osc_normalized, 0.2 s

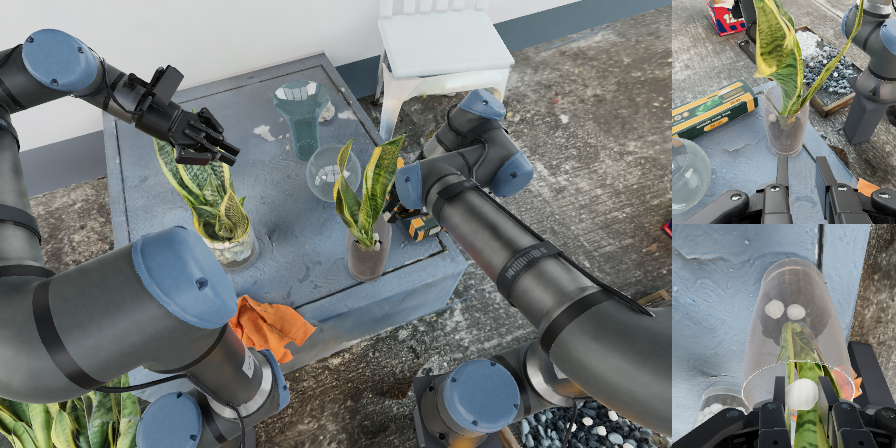R 393 -181 526, -11 49 -87, -97 -22 0, 24. L 443 143 708, -20 -78 -60, -97 24 2, 20. Camera -104 -25 1251, 55 -3 -83, -10 -99 -3

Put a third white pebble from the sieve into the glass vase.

[-0.013, 0.062, -0.088, -0.007, 0.007, 0.000, 1.00, 0.000, 0.000, 0.000, 0.000, 0.000, 0.000, 0.52]
